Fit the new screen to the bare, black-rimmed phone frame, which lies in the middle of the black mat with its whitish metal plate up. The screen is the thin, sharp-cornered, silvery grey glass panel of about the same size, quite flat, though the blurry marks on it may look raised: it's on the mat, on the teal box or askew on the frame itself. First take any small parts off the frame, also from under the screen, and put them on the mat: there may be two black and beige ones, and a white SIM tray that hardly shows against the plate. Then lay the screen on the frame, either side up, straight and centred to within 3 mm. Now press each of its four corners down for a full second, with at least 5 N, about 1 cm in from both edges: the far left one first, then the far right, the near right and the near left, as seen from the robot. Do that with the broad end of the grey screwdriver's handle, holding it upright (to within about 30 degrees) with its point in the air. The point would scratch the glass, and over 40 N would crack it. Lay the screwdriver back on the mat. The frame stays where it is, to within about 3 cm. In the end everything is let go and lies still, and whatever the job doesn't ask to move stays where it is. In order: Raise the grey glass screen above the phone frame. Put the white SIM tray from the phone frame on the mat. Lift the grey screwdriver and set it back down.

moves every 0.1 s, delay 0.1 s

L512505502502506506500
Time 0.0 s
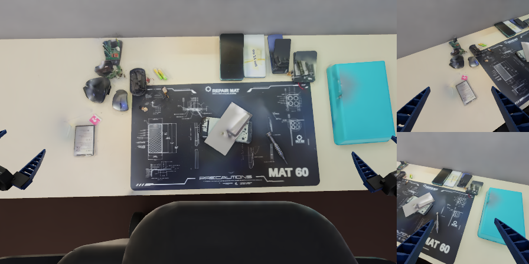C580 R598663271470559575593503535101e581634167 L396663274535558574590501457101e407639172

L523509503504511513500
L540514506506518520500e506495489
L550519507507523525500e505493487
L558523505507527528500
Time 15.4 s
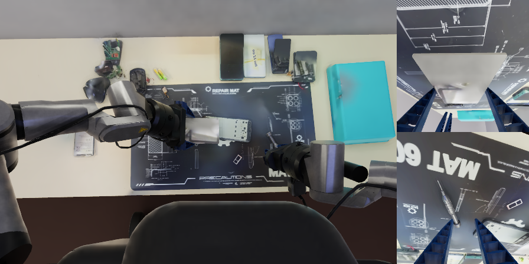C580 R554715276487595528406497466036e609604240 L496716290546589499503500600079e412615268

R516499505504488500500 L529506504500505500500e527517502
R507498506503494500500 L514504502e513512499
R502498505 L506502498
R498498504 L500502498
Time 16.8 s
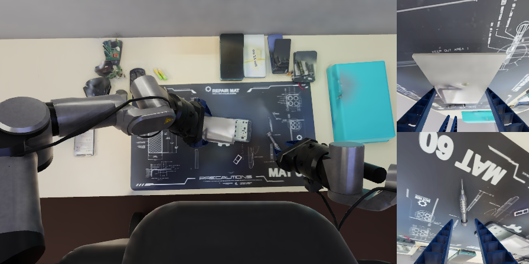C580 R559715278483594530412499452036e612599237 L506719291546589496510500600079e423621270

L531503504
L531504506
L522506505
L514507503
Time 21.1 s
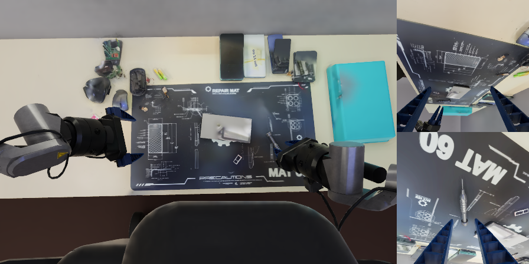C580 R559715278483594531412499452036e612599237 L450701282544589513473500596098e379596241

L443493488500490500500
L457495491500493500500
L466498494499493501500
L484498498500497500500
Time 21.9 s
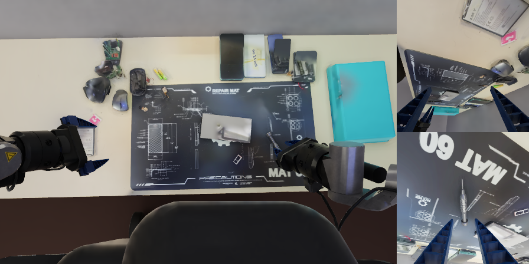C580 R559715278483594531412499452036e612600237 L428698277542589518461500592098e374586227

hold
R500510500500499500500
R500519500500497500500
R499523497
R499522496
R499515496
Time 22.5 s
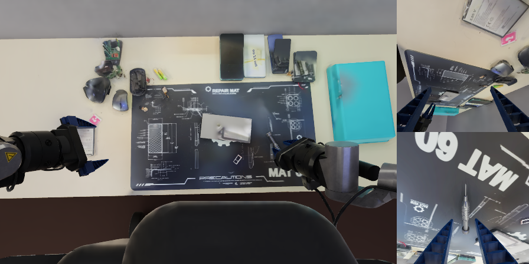C580 R560722279482593531413500450036e610604238 L428698277542589518460500592098e374586227

R499509497
R499505498499500500464e500507495
R499502498499500500464e501505495
R500501497500501500478
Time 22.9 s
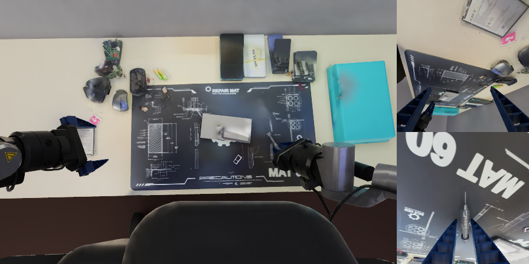C580 R559725278482594530414499450017e610607238 L428698277542589518460500592098e374586227

R500501497500500500490
R500502497499500500490
R500502497499500500490
R500501498
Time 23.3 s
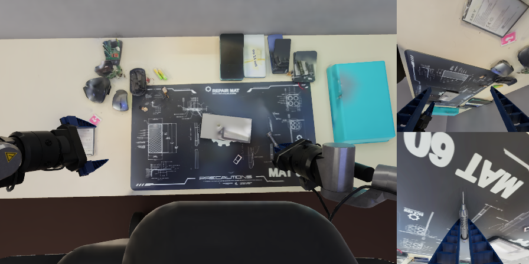C580 R559725278482594530413499450011e610607237 L428698277542589518460500592098e374586227

R500501498
R500501498
R500501498
R500501498
R500501498
R500501498
R500501498
R500501498
R500501498
R500501498
R500501498
R500501498
R496489500496506499490
R492478502493511497490
R481473512489519496490
R474475516485527496490
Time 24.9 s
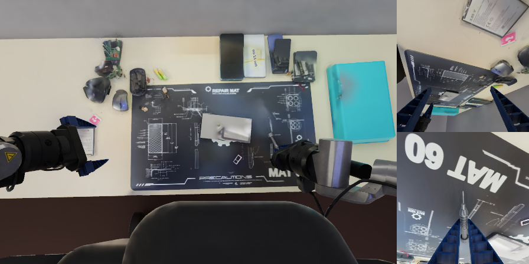C580 R558721276490597523407499463011e608606241 L428698277542589518460500592098e374586227

R464477521483531498490
R465480522481534499490
R465482524481534502490e469513528
R466484523480535504490e471515521
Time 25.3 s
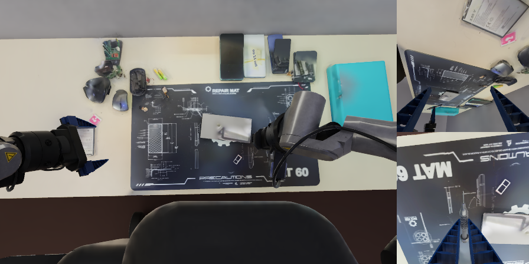C580 R547713280498600495401499511011e597608256 L428698277542589518460500592098e374586227

R466488520480537509490
R466489520482537511490
R469490520483537513490
R468492517484537516490
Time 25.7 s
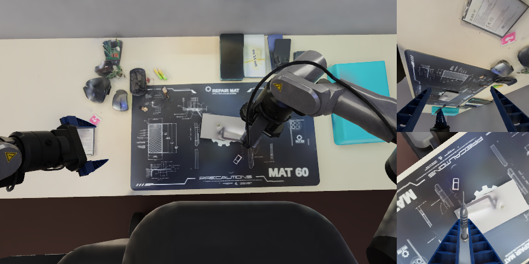C580 R533708287476593472420498560011e589614261 L428698277542589518460500592098e374586227

R470493517486537518490
R469494516487536519490
R470495516490537521490
R470496516494537522490
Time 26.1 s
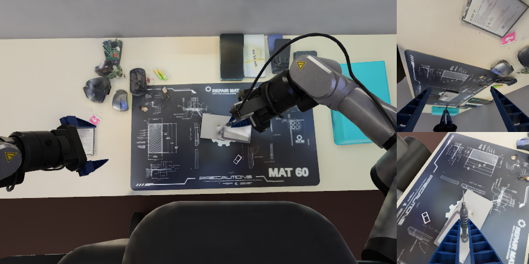C580 R519705293438575477463498593011e588622256 L428698277542589518460500592098e374586227

R473499514497536522490
R472500513499536523490e507540447
R476502510501532521490e498542445
R478502508502529519490
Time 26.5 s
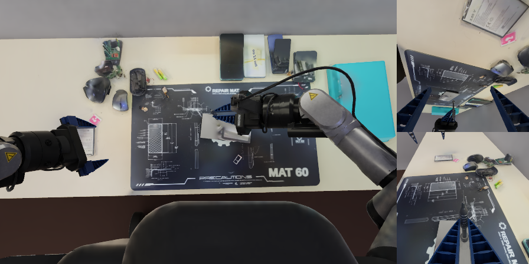C580 R507704300415550514515497599011e592634240 L428698277542589518460500592098e374586227

R485502506501520513490
R490501503501514509490
R497499506501508504490
R499499502
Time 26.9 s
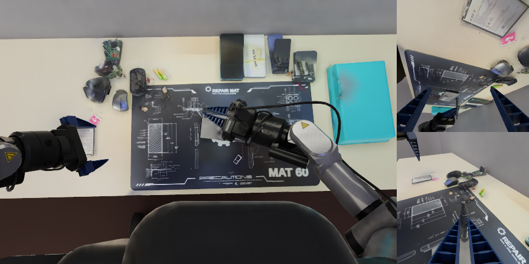C580 R501705302414536538540500592011e588645226 L428698277542589518460500592098e374586227

R501497504
R500497503
R501498503
R501498503
R501498502
R501499502
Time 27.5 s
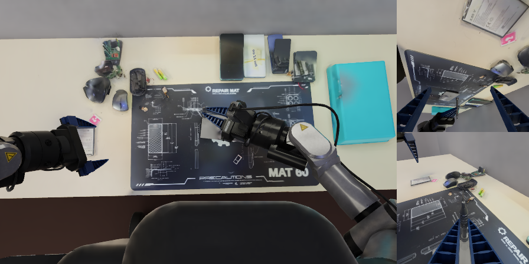C580 R501705302415535539542500591011e587645225 L428698277542589518460500592098e374586227

hold
hold
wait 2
R499508500501499501490
R498515500
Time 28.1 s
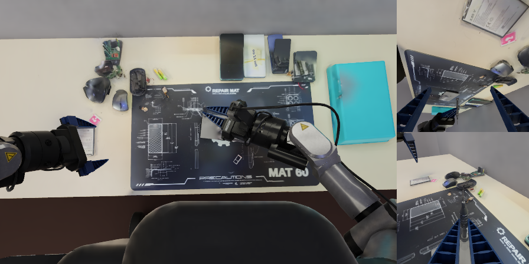C580 R501705303415535539541500591011e587646225 L428698277542589518460500592098e374586227

R501515499
R503509499499501499490
R505508498499501498490
R505509496499500497490
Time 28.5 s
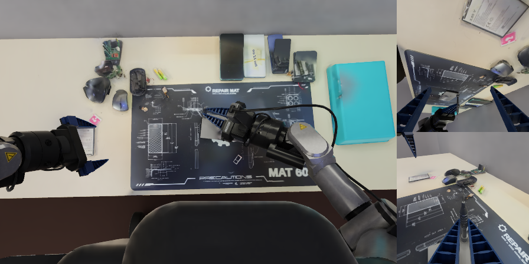C580 R501710303415534539541499591011e584648225 L428698277542589518460500592098e374586227

R505508496
R504508497
R504507497
R504507497
R504507497
R504507497
R504507497
R504507497
R504507497
R504507497
R504507497
R504507497
R504507497
R500500498499500501490
R496493499500500503490
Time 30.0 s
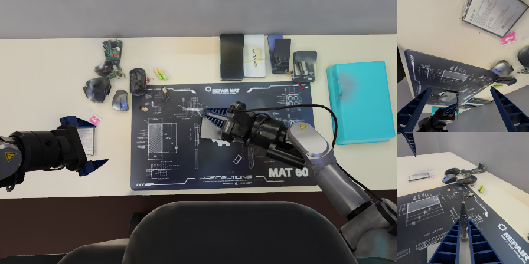C580 R501710303415535539541499591011e584647225 L428698277542589518460500592098e374586227

R508491498
R522492497
R542497496
R550497495500500500490
